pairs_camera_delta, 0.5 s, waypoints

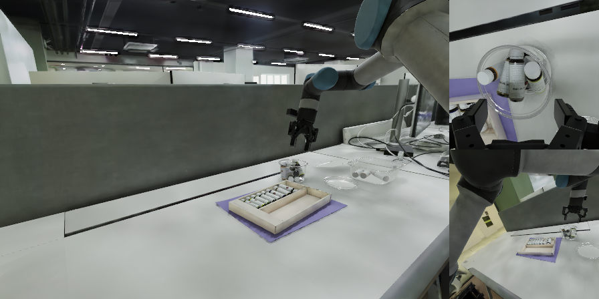R 314 -12 956, -21 98 -2, 89 20 42, 68. Camera 346, -3 -97 -22

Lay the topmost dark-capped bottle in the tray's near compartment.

position x=-11 y=+13 z=+0 rotation rx=+0.0 ry=+0.6 rz=+0.1 grip=-38
